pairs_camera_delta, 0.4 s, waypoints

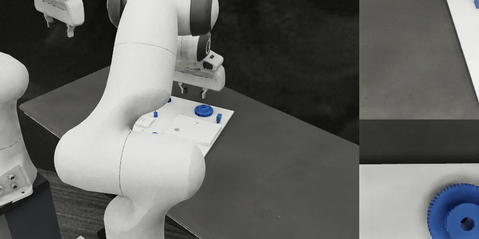R 45 -89 1466, 0 82 57, 90 25 -36, 49. L -356 -272 1344, -4 84 54, 73 39 -55, 78. Camera 840, 0 -82 -57

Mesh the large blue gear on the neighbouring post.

R: position x=+13 y=+9 z=-28 rotation rx=-0.2 ry=-0.6 rz=-0.5 grip=+1 | L: position x=+0 y=+0 z=+0
